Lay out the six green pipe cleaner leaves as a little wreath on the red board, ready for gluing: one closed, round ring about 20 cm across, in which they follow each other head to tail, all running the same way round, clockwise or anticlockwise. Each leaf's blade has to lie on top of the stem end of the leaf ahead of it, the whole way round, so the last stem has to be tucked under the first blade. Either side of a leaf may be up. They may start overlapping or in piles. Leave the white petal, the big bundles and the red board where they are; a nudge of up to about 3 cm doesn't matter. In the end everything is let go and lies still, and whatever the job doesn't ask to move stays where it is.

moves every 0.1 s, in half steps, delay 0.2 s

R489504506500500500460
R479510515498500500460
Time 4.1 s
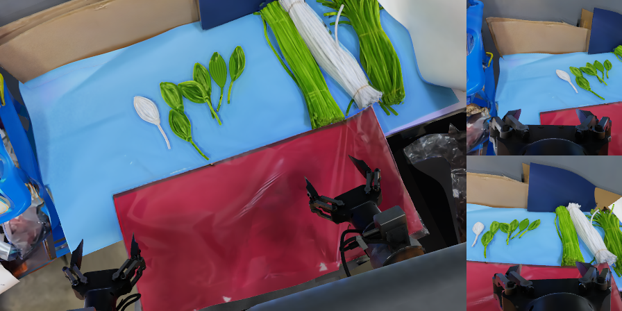C576 R538759311467559574590497543088e602683182 L441760279491559580599496513088e453680136

R461518526494500497460
R450522535490500496460e489558555
R430526546477498492470e478584590
R421534554466496487484
R408526569463496488500
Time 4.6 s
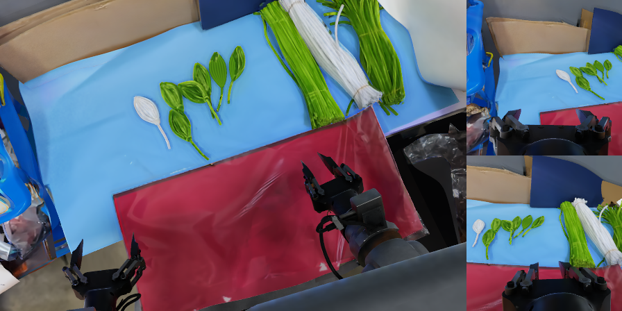C576 R529766317470569566590498543020e601692198 L441760279491559580599496513088e453680136

R410536569460492484500
R417560564447492476500e531464908
R424572575440492466500e463434907
R434580589435492460500e408402893
R442582602436494458500e360364865
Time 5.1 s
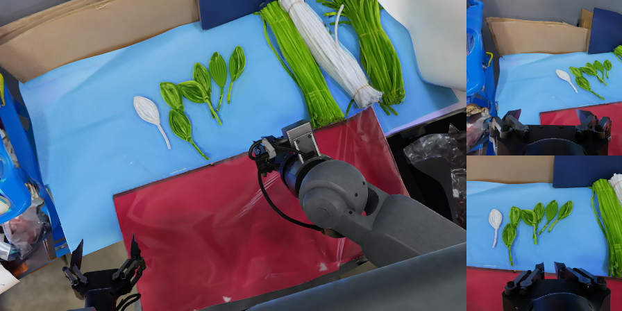C576 R503772327468585541588510546016e602698252 L441760279491559580599496513088e453680136

R460572613450498460500e347360792
R473560621467502466500e343366716
R492540606489504480500e390412619
R505536559500502490500
R506534511
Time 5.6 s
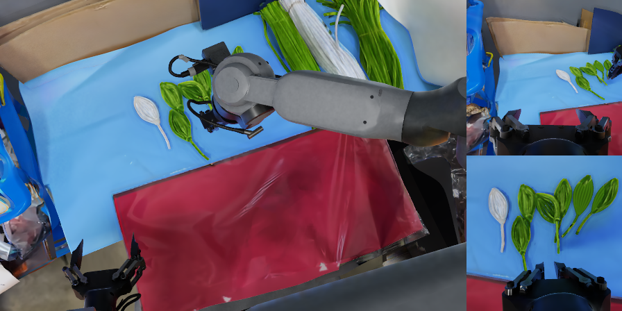C576 R488787343485599508588510546016e579681304 L441760279491559580599496513088e453680136

R499522504
R504514501e490482515
R505508497e492480515
R503498505
hold
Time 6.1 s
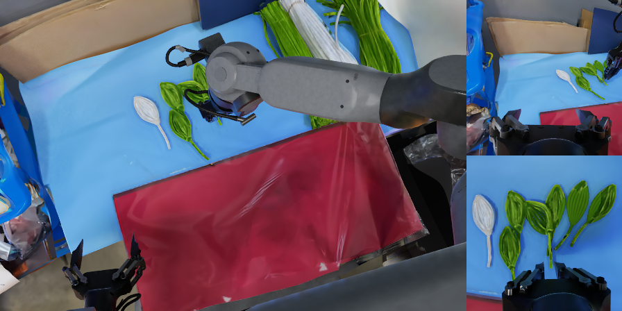C576 R488792344487599506588508546016e573677309 L441760279491559580599496513088e453680136

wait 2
R502506500
R504510501
R506514501e490482513
R503516496e483476518
R501514504
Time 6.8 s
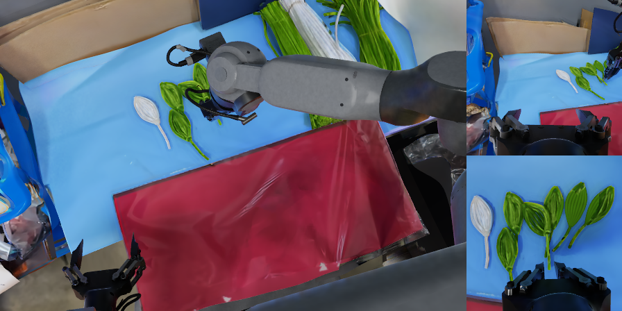C576 R489794344487599506589509546016e572676310 L441760279491559580599496513088e453680136

R501512504
R500512502
R500516500e480482513
R500514498e477476517
R505506507
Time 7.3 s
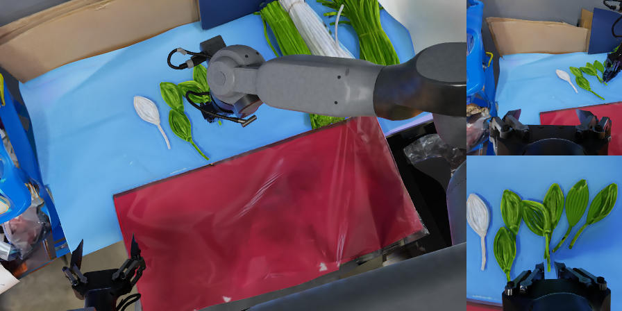C576 R488797343486599506588509546016e569673312 L441760279491559580599496513088e453680136

R501502506
hold
hold
hold
hold
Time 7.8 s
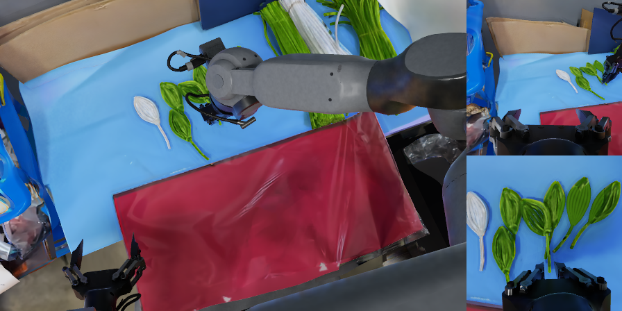C576 R489798344487599507588508546016e567671314 L441760279491559580599496513088e453680136

R500502500500500500483
R500502500500500500483
R502502500500500500491
R500500498e493490507
R502488498e496478512
R502472500
